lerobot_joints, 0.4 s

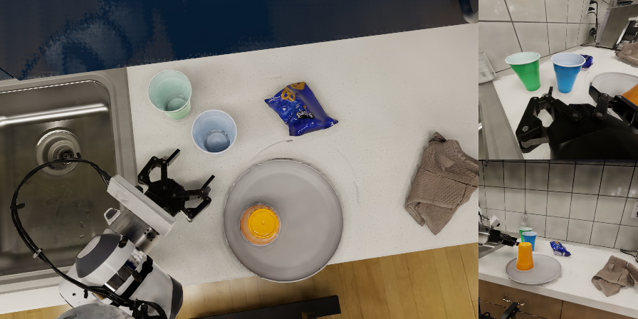R joints 36 38 -7 -122 -95 117 -24, 595 91 69, 67 -67 -33, -71 -71 0, 87. Camera 441 23 907, 18 -3 -98, -14 -99 0
{"j1.pos": 35.7, "j2.pos": 37.7, "j3.pos": -7.1, "j4.pos": -121.8, "j5.pos": -95.4, "j6.pos": 117.3, "j7.pos": -24.2, "grip.pos": 100}

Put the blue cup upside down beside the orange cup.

{"j1.pos": 30.8, "j2.pos": 43.8, "j3.pos": -9.9, "j4.pos": -114.8, "j5.pos": -100.3, "j6.pos": 123.2, "j7.pos": -23.7, "grip.pos": 100}
